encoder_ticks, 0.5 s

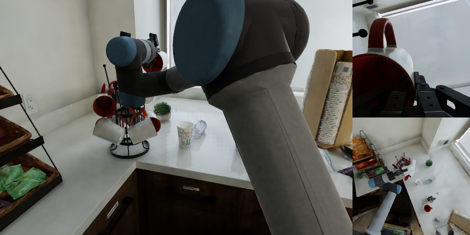R joints -187 -54 75 -195 -138 -73, 775 -145 459, 56 -82 -6, -15 -18 97, 5. Camera 77 369 515, 70 -62 -35, -66 -75 1
-80,1430,2904,-174,472,1219,5

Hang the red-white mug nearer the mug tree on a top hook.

-80,1470,2932,-238,481,1304,0
